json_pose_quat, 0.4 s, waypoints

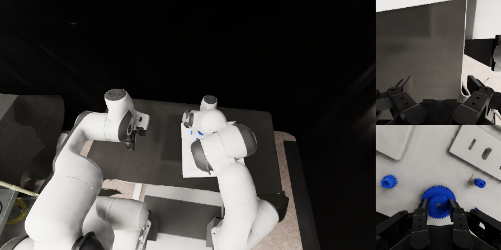R 586 -78 42, 4 3 -100, -59 81 0, 31. L 327 250 316, -2 -1 -100, -100 0 2, 85. Camera -81 -23 1156, 53 4 -85, 10 -100 2
{"right": {"position": [0.586, -0.078, 0.042], "rotation": [0.025, -0.308, 0.951, 0.010], "gripper": 0.031}, "left": {"position": [0.327, 0.250, 0.316], "rotation": [0.009, 0.709, -0.705, -0.003], "gripper": 0.085}}

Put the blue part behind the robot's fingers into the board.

{"right": {"position": [0.587, -0.079, 0.038], "rotation": [0.002, -0.308, 0.951, -0.002], "gripper": 0.000}}
